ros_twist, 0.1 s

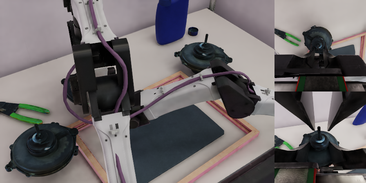R 475 161 91, 97 -25 -3, -25 -97 0, 72. L 486 152 164, 42 -13 -90, -29 -96 0, 32. Camera -191 418 705, 62 -39 -68, -53 -85 0

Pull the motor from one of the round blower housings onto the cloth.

right_twist: {linear: {x: -0.004, y: -0.004, z: 0.002}, angular: {x: 0.00, y: 0.00, z: 0.00}}
right_gripper: {position: 0.058}
left_twist: {linear: {x: 0.001, y: -0.006, z: -0.058}, angular: {x: 0.00, y: 0.00, z: 0.00}}
left_gripper: {position: 0.031}
